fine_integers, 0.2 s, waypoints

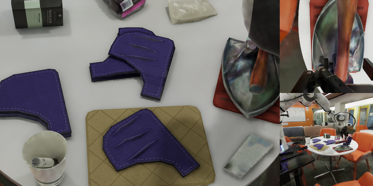R 709 -212 153, 1 0 -100, 30 95 0, 66. Camera -14 191 871, 60 -9 -79, -5 -100 8
70934,-21163,15334,4736,30958,-19,6612

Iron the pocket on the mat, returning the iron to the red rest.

71144,-21251,14774,4970,31048,10,6617
